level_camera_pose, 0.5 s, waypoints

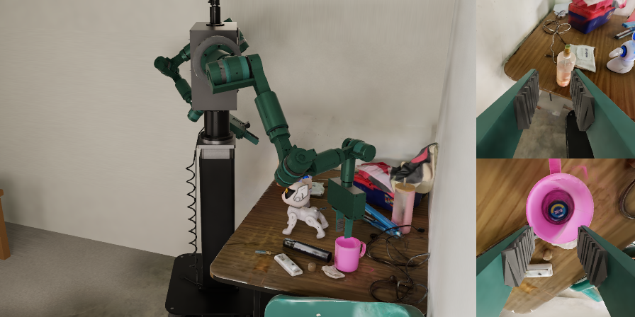R 349 798 1487, 1 100 0, 38 0 -93, 41. L 79 722 2226, 82 57 1, 1 0 -100, 30. Base. Camera 936, 0 34 94, 100 0 0
R587699622501600500538500407041 L520680807582557501501500400030 B500500500

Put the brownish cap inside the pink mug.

R565712618500600500538500407039 L520680807582557500500500400030 B500500501
